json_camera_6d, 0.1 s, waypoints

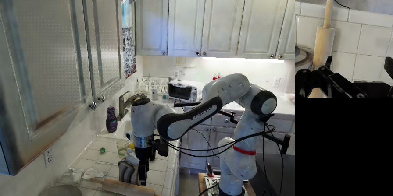R -9 339 851, 4 95 31, -12 31 -94, 86. Camera 811, 0 -94 -34
{"arm": {"position": [-0.009, 0.339, 0.851], "rotation": [0.992, 0.001, -0.127, -0.120, 0.315, -0.941], "gripper": 0.086}}

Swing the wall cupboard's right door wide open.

{"arm": {"position": [-0.018, 0.268, 0.852], "rotation": [0.915, 0.258, -0.310, -0.339, 0.073, -0.938], "gripper": 0.080}}
